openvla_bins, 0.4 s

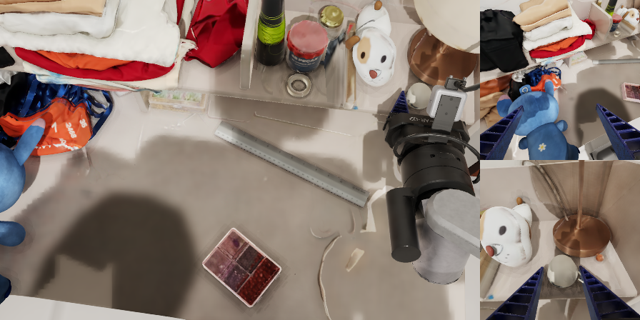R 296 -103 812, 13 -75 65, 99 13 -4, 52. L -401 33 559, 40 -48 78, 87 45 -17, 103. Camera 882, 0 -33 -94

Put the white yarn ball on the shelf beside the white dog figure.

127 132 121 128 128 128 133 128 128 128 128 128 128 255
